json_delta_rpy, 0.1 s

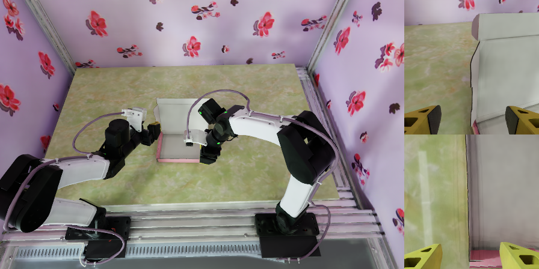R 244 -36 67, -1 42 -91, 100 -4 -3, 47. L 344 153 131, 86 -37 -34, -36 -93 10, 56. Camera -181 -34 848, 54 0 -84, -2 -100 -1

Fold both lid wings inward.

{"right": {"position": {"x": 0.3, "y": 0.5, "z": 0.4}, "rotation": {"roll": 0.1, "pitch": -0.1, "yaw": -0.1}, "grip": 0.49}, "left": {"rotation": {"roll": 0.0, "pitch": 0.2, "yaw": 0.0}, "grip": 0.62}}
